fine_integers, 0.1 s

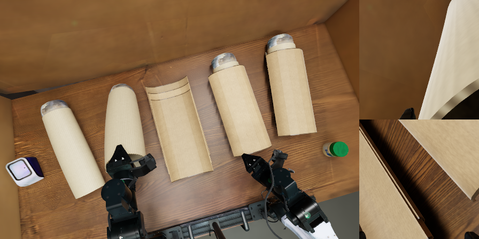R 226 -172 180, 66 25 -71, -55 -48 -68, 58. L 381 244 329, 88 1 -48, -48 1 -88, 8. Camera 313 70 1034, 15 -4 -99, -28 -96 0
22586,-17187,18019,-21961,11336,-6796,5837,38070,24448,32864,-15580,15636,-9204,768

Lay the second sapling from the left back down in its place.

22381,-14288,17646,-23585,8660,-5741,5168,39209,24226,31549,-14980,15441,-9743,0
